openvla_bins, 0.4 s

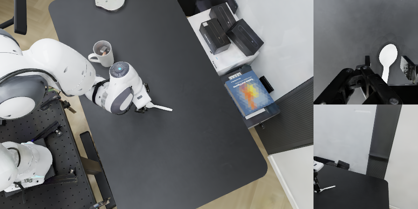R -49 -1 1117, 23 35 91, 21 -93 30, 52. Camera 1103, 1 -31 -95

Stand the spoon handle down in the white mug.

128 130 135 128 128 128 149
